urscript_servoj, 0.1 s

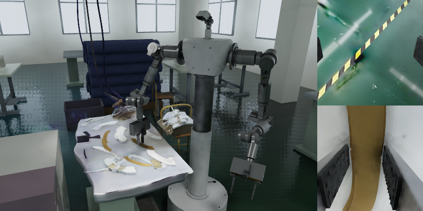R joints 112 -73 -107 -90 23 107 -62, 340 -341 22, 0 0 -100, 98 -20 0, 32. L joints -79 -88 105 -100 15 46 -21, 538 420 25, 71 -1 -70, 0 -100 1, 94. Torso joints 408. Base. Head -50 50. Camera 1618 549 877, -81 -47 -34, -50 87 0
servoj([1.9633, -1.2664, -1.8593, -1.5772, 0.4044, 1.8708, -1.0773]) # right
rq_move(168) # right
servoj([-1.3843, -1.5384, 1.8297, -1.7475, 0.2653, 0.8014, -0.3628]) # left
rq_move(0) # left
set_torso([0.408])
set_base([0.000, 0.000, 0.0000])
set_head([-0.8707, 0.8718])

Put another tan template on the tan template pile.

rq_move(137) # right
set_base([0.000, 0.000, 0.0002])
